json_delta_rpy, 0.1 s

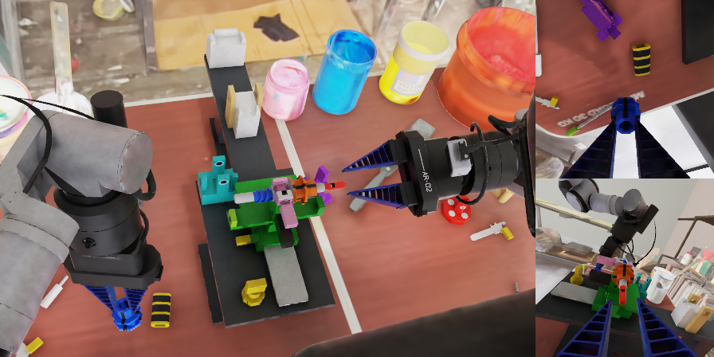R 368 -111 242, 4 100 -1, 94 -3 34, 32. L 306 225 114, -25 -4 -97, -34 -93 13, 23. Camera 38 198 856, 49 -26 -83, -28 -95 14

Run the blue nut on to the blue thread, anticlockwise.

{"right": {"grip": 0.32}, "left": {"position": {"x": -4.9, "y": -2.2, "z": 10.1}, "rotation": {"roll": 2.2, "pitch": 3.4, "yaw": 7.5}, "grip": 0.00}}
